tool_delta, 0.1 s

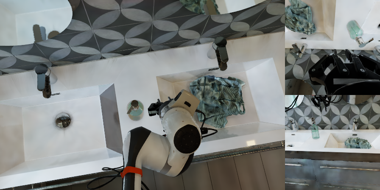R 79 1002 236, -9 87 48, -98 1 -20, 36. Camera 1375, 0 97 25, 100 0 0

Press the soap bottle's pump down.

R493543499503491504499
